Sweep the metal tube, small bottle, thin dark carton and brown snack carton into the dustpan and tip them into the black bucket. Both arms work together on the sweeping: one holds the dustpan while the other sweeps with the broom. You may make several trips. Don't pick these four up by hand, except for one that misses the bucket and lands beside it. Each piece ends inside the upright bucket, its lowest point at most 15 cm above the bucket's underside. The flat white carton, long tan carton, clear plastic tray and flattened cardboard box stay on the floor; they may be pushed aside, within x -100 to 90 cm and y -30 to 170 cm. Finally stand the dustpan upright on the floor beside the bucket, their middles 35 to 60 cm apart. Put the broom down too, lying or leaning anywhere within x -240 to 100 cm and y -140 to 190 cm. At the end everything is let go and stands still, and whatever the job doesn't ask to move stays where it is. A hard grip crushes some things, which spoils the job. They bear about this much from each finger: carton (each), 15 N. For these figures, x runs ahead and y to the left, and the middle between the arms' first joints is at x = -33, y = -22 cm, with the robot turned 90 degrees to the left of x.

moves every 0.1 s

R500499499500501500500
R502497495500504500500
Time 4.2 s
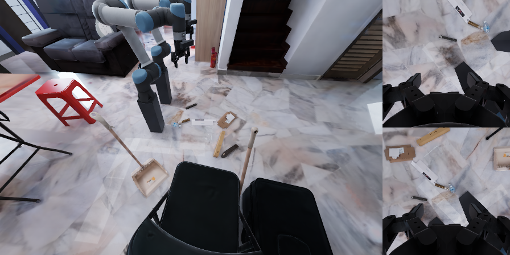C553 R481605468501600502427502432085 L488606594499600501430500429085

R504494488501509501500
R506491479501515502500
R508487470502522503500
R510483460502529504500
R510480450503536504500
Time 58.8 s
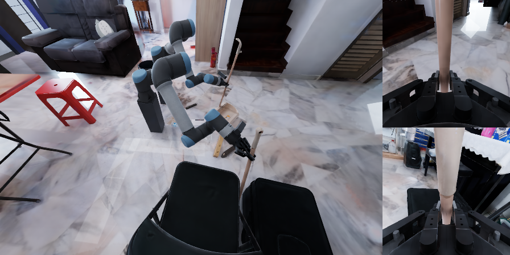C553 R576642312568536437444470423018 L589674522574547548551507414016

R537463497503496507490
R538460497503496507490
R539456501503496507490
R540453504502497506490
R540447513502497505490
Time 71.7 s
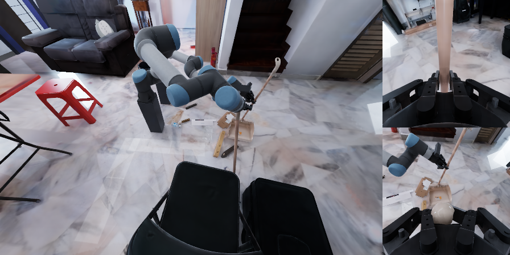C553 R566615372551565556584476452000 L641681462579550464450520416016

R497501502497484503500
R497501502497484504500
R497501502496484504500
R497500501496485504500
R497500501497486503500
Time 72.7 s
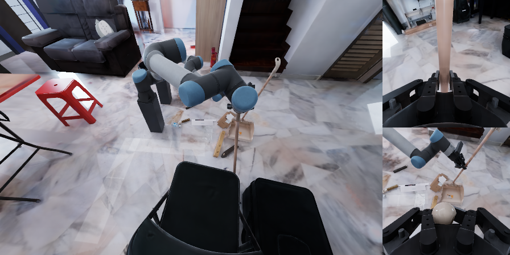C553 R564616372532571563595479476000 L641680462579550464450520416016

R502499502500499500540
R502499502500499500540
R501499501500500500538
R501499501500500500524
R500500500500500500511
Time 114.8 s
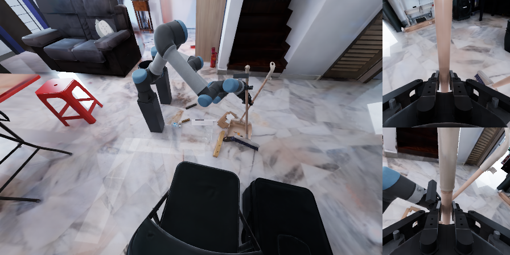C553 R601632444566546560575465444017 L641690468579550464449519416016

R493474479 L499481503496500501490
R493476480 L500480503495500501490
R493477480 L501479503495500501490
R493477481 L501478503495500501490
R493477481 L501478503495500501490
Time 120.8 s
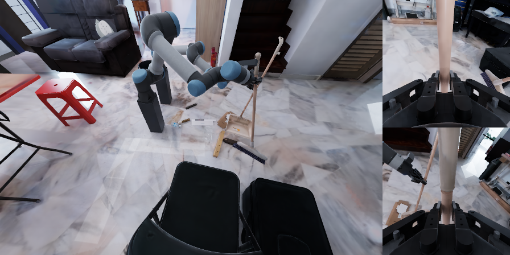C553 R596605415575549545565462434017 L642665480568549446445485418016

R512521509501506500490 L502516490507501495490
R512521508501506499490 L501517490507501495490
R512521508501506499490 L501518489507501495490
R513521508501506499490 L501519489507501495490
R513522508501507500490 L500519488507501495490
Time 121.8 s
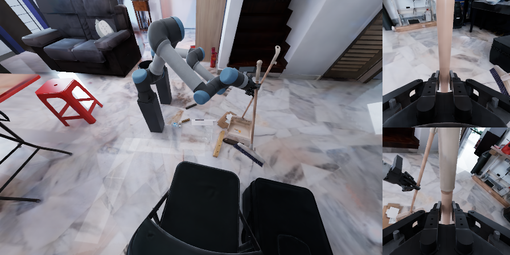C553 R603616419581547535555462426017 L643674475573549451443503418016

R513521507501507500490 L499520489506501497490
R513522507501507500490 L498521489505501497490
R514522508501507499490 L498521489505501497490
R514522508501507499490 L498521490505501497490
R512520507500506499490 L498519491505501497490
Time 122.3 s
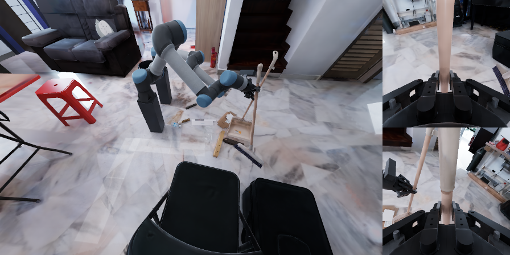C553 R607622421583546530549462422017 L643680472574548453443509419016

R512521507500506500490 L498520491505500498490
R511521506500505500490 L498521491504500499490
R511522506500505500490 L497522491504500499490
R511523506501505500490 L497522491503500499490
R511522506501505500490 L497522491503500499490
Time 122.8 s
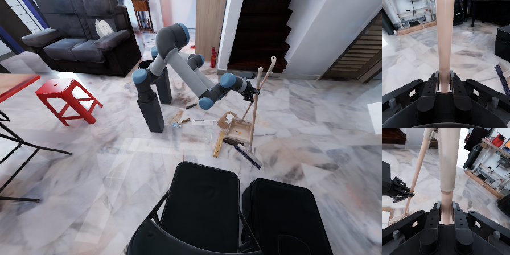C553 R610628422585546525545462419017 L643685470575548455443514419016

R511522507500504500490 L497522492503500500490
R510522507 L498522494
R509522507 L498522495503500500490
R509518510500502501490 L499519498
R510515514 L499516500
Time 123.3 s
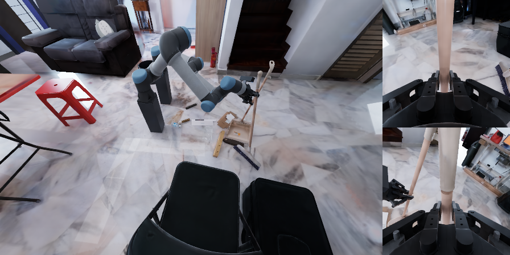C553 R613635424586547523542462418017 L642691468576549456443516419016

R509511516500502500490 L500513501
R509507519500503500490 L500509501
R509503521500503499490 L500508501
R509501522500503499490 L499508501
R508501523501503499490 L499508501
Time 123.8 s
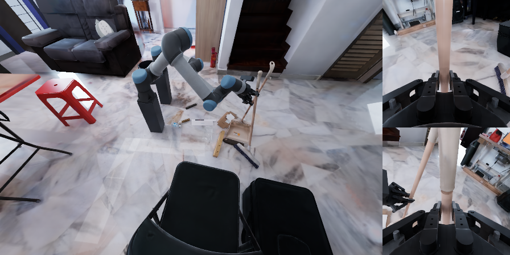C553 R615636430586546520540462417017 L642692468576548456443516419016

R507501520501503499490 L499508501
R506502520501503499490 L499508501
R506502521501503499490 L499508501
R506502522501504499490 L499507501
R507502524501504499490 L499507501
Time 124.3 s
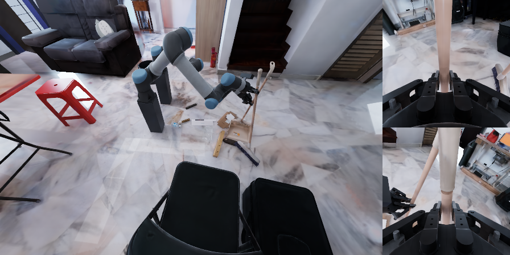C553 R617636436588545518537462415017 L642692468576548456443516419016

R506502521501503499490 L499507501
R506502522501503499490 L499507501
R506501522501503499490 L499507501
R506501523501503499490 L499507501
R506501524501504499490 L499507500
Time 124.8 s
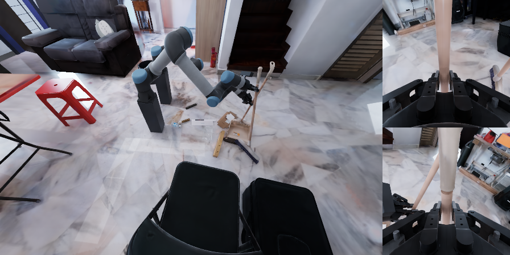C553 R619635442589544515533462414017 L642692468576548456443516419016

R505501521501503500490 L499507500
R505501522501503500490 L499507500
R506501522501503500490 L499507500
R506500524501503499490 L499507501
R506500524502504499490 L499506501
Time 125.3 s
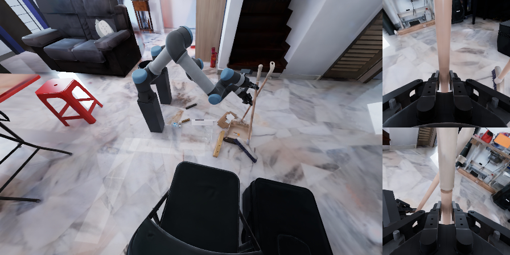C553 R621635448589543512530462412017 L643692468576548456443516419016

R506500522502503499490 L499507501
R505500521501503499490 L498506500
R505500520501503499490 L498506500
R505500519 L498506500
R505500518 L498506500
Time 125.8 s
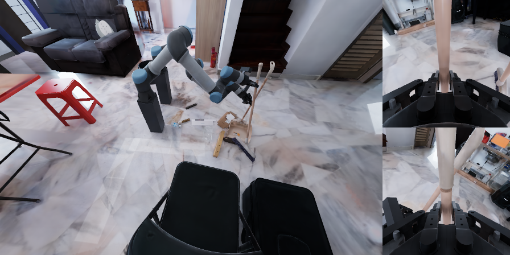C553 R622635454590542509527462411018 L643692469576548457443517419016

R505500517501502500490 L498506499
R504500515 L498506499
R504500514501502500490 L498506499
R504500513 L498506499
R503500511 L498506499
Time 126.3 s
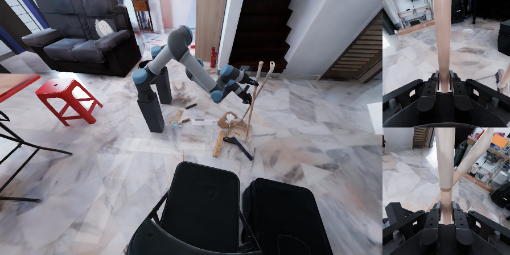C553 R623634458591542508525463411018 L643692469576548457443517419017

R503500510 L498506499
R503501509501501499490 L498506499
R502501509 L498506499
R502501508 L498506499
R502501508 L498506499
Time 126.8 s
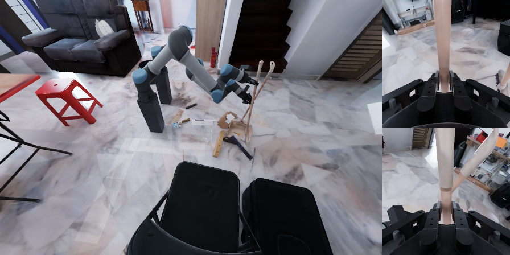C553 R624634460591541507524463410018 L643692469576548457443517419017

R502501507 L498506499
R502501507501501500490 L498506499
R502501506 L498506499
R502501506 L498506499
R502501506 L498506499
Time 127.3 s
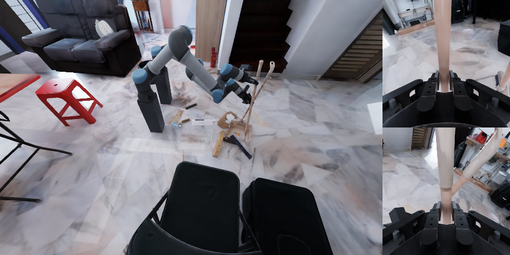C553 R624634461591541507523463410018 L643692469576548457443517419017

R502501506 L498506499
R502501506 L498506499
R502501506501501500490 L498506499
R502501505 L498506499
R502501505 L498506499
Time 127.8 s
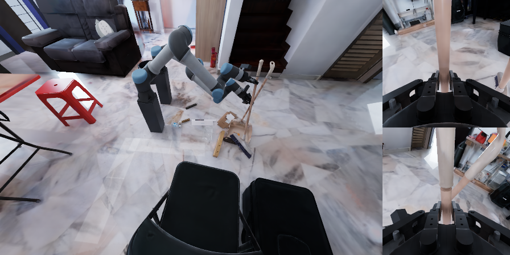C553 R624634463591540506522463410018 L643692469576548457443517419017

R502501505 L498506499
R502502505 L498506499
R502502504 L498506499
R501502503 L498506499
R501502502 L498506499
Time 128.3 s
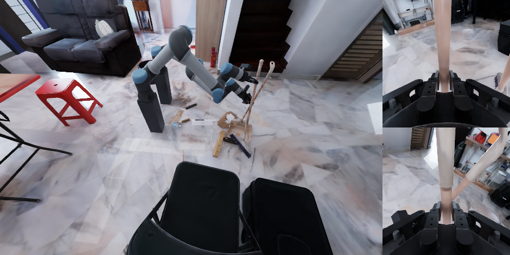C553 R625634464591540506522464410018 L643692469576548457443517419017

R501502502 L498506499
R501502502 L498506499
R501501501 L498506499
R500501501 L498506499
L498506499
L498506499
R498497498 L498506499
R496492497 L498506499
R494487494 L498506499
R493482492 L498505499
R491478490 L498505499
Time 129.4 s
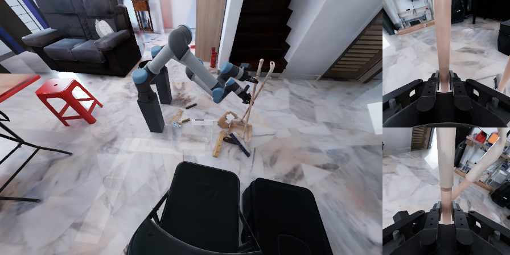C553 R624632464591541506522464409018 L643692469576548457443517419017

R491475488 L498505499
R492478490 L498505499
R492479487 L499504500
R492480484 L499503501
R491480481 L499502502
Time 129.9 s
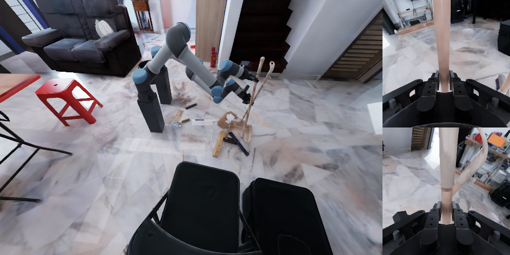C553 R622628461591541507523465409018 L643693469576549457443517419017

R490480478 L499501503
R490479477 L500499504
R492482481 L500498503
R493484480 L501496504
R495486478499499498490 L501494504
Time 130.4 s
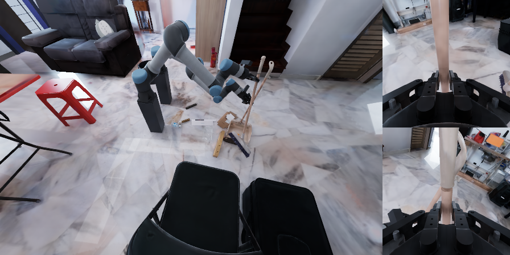C553 R620625456591541507523465409018 L642693470575550457443517419017

R495487476499497498490 L502492505500500501490
R496487474499496498490 L502491506
R496488475499496498490 L502490506
R501488476500494497490 L500489507500499500490
R505489477500491496490 L497488507500498500490
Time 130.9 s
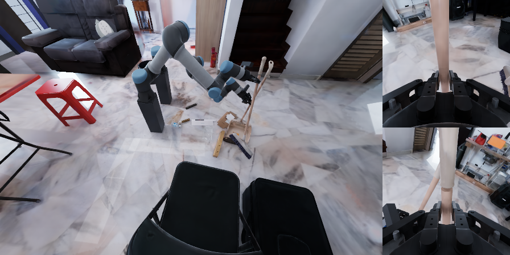C553 R620624450591540511526465410018 L642693472575551457443516420017

R509490477500489495490 L495488508
R509493479500489495490 L495488507499497499490
R511495480500489496490 L491488507499497499490
R511496480500489496490 L487489507499496499490
R512497480501489496490 L483489507499496499490
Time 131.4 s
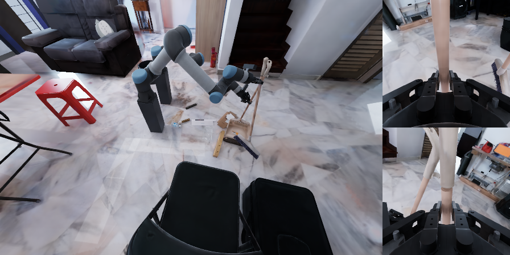C553 R623623445590537522535465413018 L640693475576552460445516418017

R513498480501489496490 L481489508499495499490
R512498481501490496490 L481490507499495499490
R511498482500490496490 L481490507499495499490
R511498482500491496490 L480490507499495499490
R511498482500491496490 L479490507499495499490
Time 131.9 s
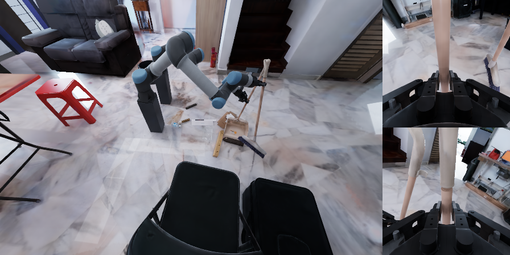C553 R626623441589534532543465417018 L634693478578552464450517415017

R511499482500492497490 L478491507499495499490
R511499482500492497490 L477491507499495499490
R509499484500493497490 L481491506499496499490
R507498486500494497490 L481491506499496499490
R505497488500496498490 L480491506499496499490
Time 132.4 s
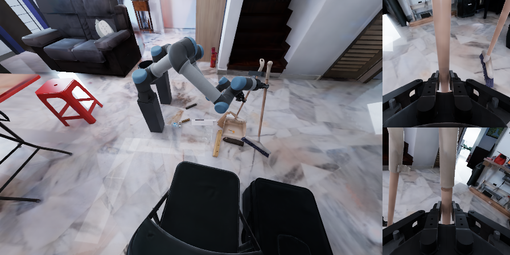C553 R630624437586531540549465420018 L628692480579551468454517413017

R504497489499497498490 L479491506499496499490
R503497490499497498490 L478491507499495499490
R503497490499497498490 L478492507499495499490
R503497491499498498490 L481492506499496499490
R502497492 L481492506499496499490
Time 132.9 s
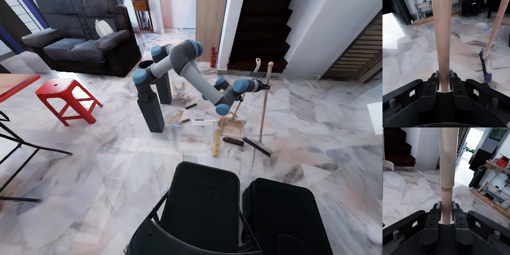C553 R631624435585530543552465422018 L622692483581551471458517411017

R501497494 L480492506499496499490
R500496494 L480492506499496499490
R500496495 L479492506499496499490
R499496495 L480492505499496499490
R499497497 L482492505499496499490
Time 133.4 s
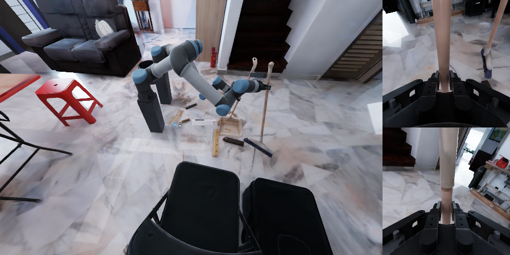C553 R631624434585530543551464422018 L616692485582551475462517409017

R499498498 L485492503499497499490
L487492503499497499490
L488492502499497499490
L488492502
L489492502
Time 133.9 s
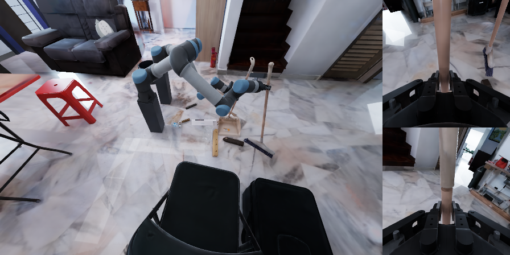C553 R631624434586530542551464422018 L612692487583551478465517408017

L489492501499498499490
L490493501
L491493501499498499490
L492493501
L493493500
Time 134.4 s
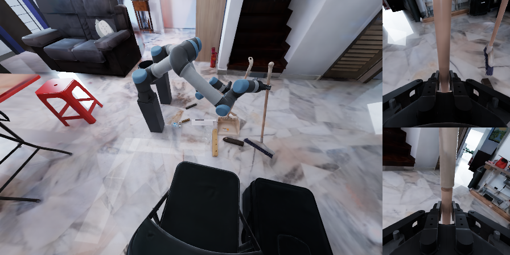C553 R631624434586530542551464422018 L609692488584551479467517407017

L494493500499498499490
L494493500
L495493500
L495493499
L495493499
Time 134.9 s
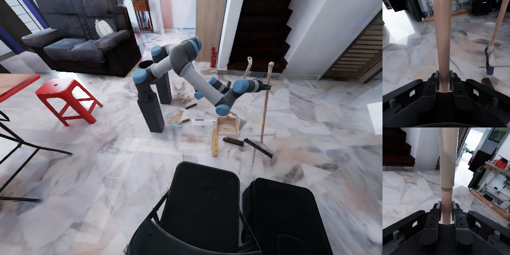C553 R631623434586530542551464422018 L607692489584551480468517407017

L496493499
L496493499
L496493499499499500490
L496493499
L496493499
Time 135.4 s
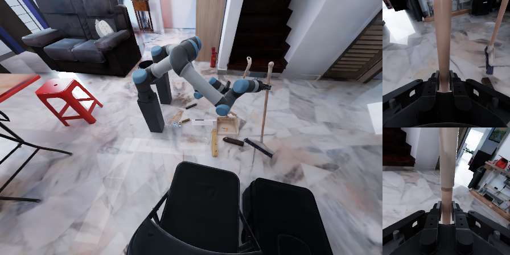C553 R631623434586530542551464422018 L606692489584551481468517407017

L496493499
L496493499
L496493499500499499490
L497493499
L498493498
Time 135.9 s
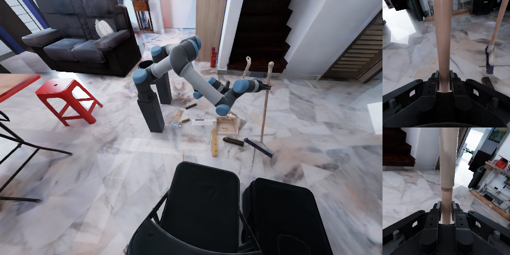C553 R631623434586530542551464422018 L605692489584551482469517406017

L498493498
L499493498
L499494498
L500494499
L500495499
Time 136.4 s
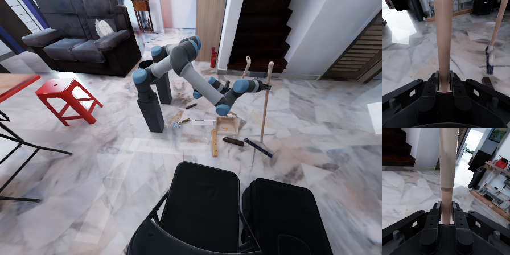C553 R631623434586530542551464422018 L605691489584551482470517406016

L501497499
L501498500
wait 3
R502501506
R504502511
R505502513
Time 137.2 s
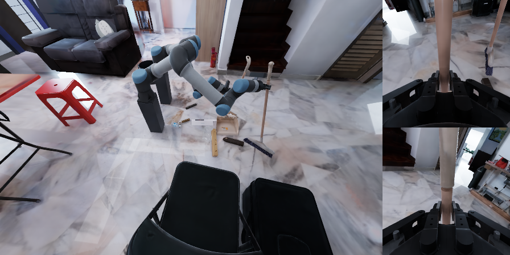C553 R631623435586530542551464422018 L605690489585550482470517406016

R506503517
R507503519
R508504521
R508505522
R508505523
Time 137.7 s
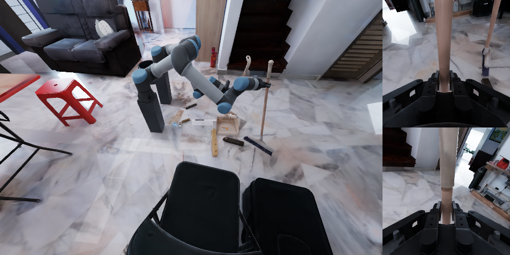C553 R633624441586530542551464422018 L605690489585550482470517406016

R508505523500501500490
R508506523
R508507523
R508508524
R508508524
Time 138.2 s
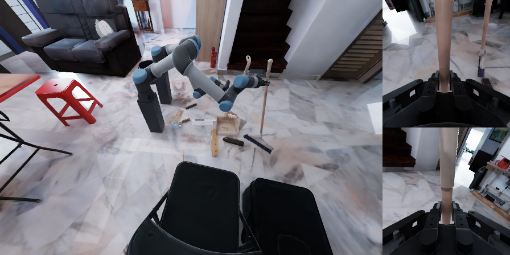C553 R635625447586530542551464422018 L605690489585550482470517406016

R509508524
R508508523500501500490
R508511520
R507514519
R506517517
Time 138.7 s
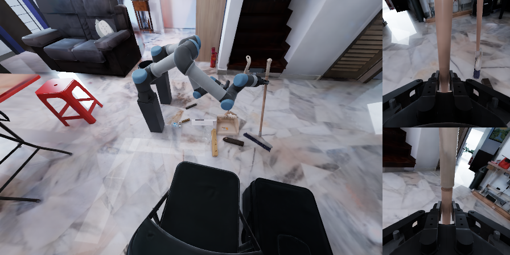C553 R637627454586530541550464421018 L605690489585550482470517406016

R505519516
R503522510
R501523504
R499525499
R499520497
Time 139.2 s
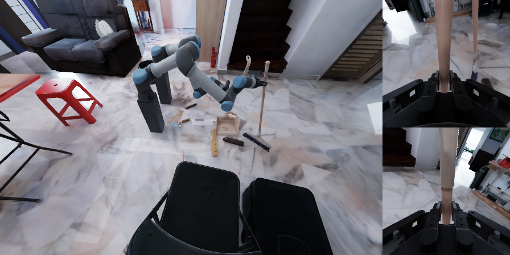C553 R638632457586530541550464421018 L605690489585550482470517406016

R497517492500501500490
R495513486
R493511481
R492510478
R491510476500502500490
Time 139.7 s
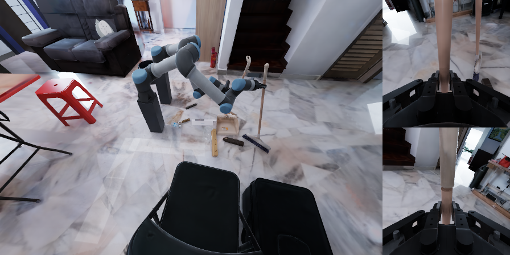C553 R637635453587530540549463421018 L605690489585550482470517406016

R492508478
R492506478
R492505477
R491503476
R490502475
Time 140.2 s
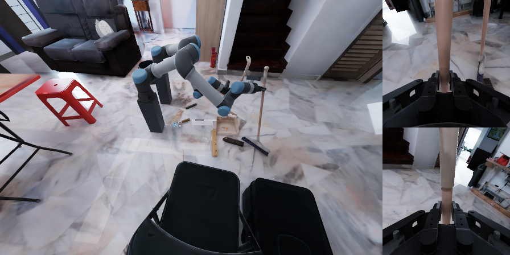C553 R635637447587530539548464420018 L605690489585550482470517406016

R490500475
R489499475
R490499477
R490499477
R489499477500501500490
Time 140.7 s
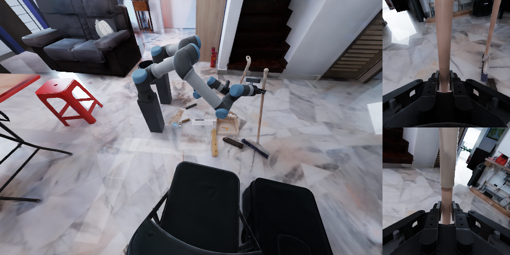C553 R632637441587530539548464420018 L605690489585550482470517406016

R488499476
R488498476
R487498475
R487498475
R488498477
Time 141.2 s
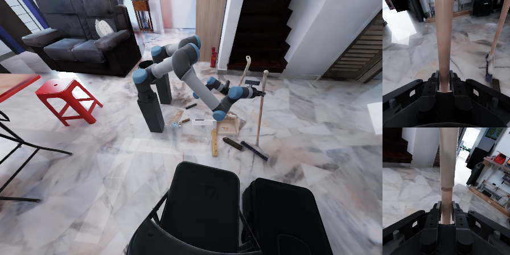C553 R629637434587530539548464420018 L605690489585550482470517406016

R487499478
R487499478
R486499478
R485499478500501500490
R484498478
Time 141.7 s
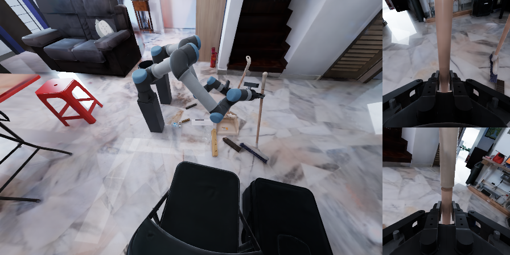C553 R625637428587530539548464420018 L605690489585550482470517406016

R484498478
R485498479
R484498480
R483499480
R482499481
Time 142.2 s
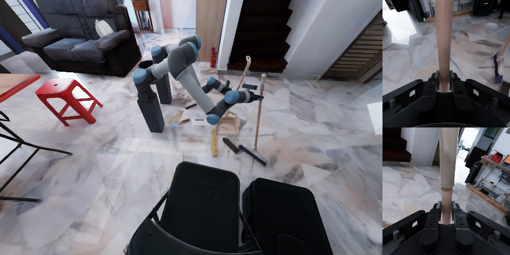C553 R621637422588530538547464420018 L605690489585550482470517406016

R481499481
R481499481
R481498481
R482498482
R482498483
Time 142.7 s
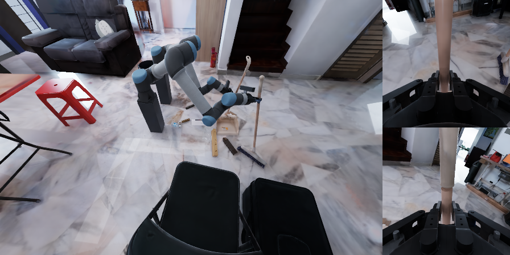C553 R616637417588530538547464420018 L605690489585550482470517406016

R481499484
R479499484
R478499485500499500490
R477499485
R477499485
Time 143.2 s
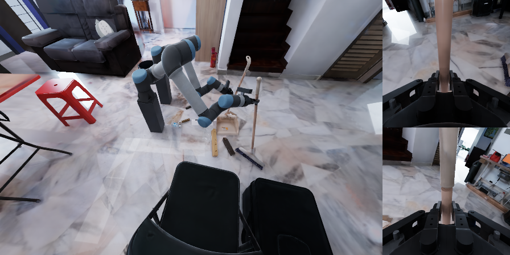C553 R610637413587530539548464420018 L605690489585550482470517406016

R479499486
R479498487
R478498488500499499490
R477498489
R476499489
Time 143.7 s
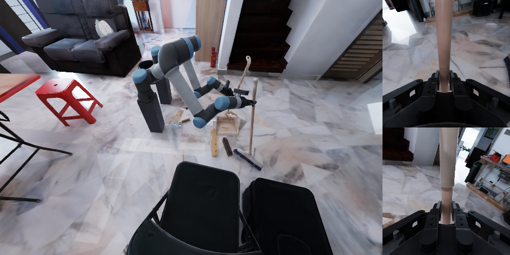C553 R604637410587529540548464420018 L605690489585550482470517406016

R476499489500499500490
R480494490
R484489491
R495474491
R504461491
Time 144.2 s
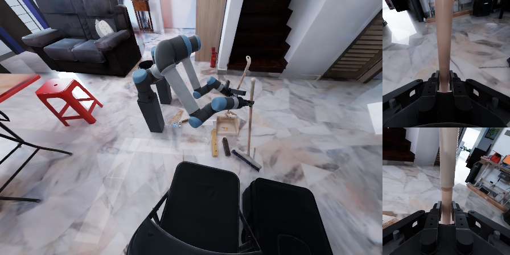C553 R599635407587530540549464421018 L605690489585550482470517406016

R511454492
R514450492
R513459494
R510469496
R506480498
